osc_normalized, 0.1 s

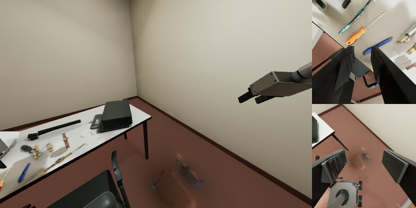R 545 -443 461, 65 3 -76, 0 -100 -4, 72. L 430 811 118, 1 3 -100, 100 2 1, 31. Base. Camera 121 0 648, 90 0 -44, 0 -100 0

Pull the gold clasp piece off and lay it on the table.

[0.000, 0.000, 0.000, 0.000, 0.000, 0.000, -0.98, 0.006, -0.006, 0.013, 0.010, 0.000, 0.046, 0.13, 0.000, 0.000, 0.000]
